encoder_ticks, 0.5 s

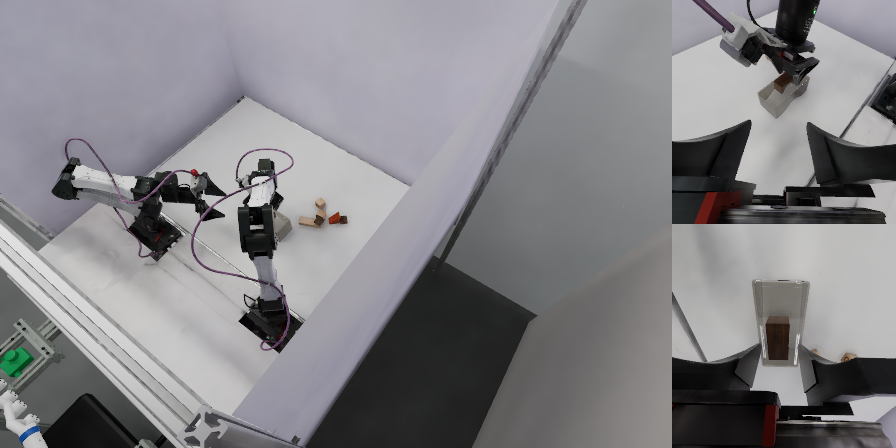R joints 41 108 83 -52 -16 -48, 273 -39 94, -1 35 -94, 100 3 0, 59. L joints -55 36 14 6 -7 -2, 180 89 156, 65 -71 -26, -73 -68 1, 90. Camera -210 -711 1301, 42 31 -85, 59 -81 0
2516,3272,2989,1459,1869,1499,59,1424,2458,2211,2121,1968,2020,90

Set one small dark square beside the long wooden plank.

2513,3259,3054,1362,1882,1540,60,1424,2458,2211,2121,1968,2020,91
